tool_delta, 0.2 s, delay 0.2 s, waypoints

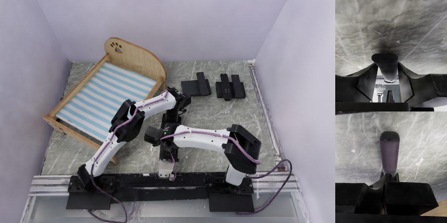R 19 887 314, -1 100 0, -100 -1 5, 0. L 24 940 399, -3 97 -24, 99 0 -13, 41. Camera 958, 1 86 50, 100 -2 0

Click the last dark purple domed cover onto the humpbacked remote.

R501499511501499501501 L500500500500501500459
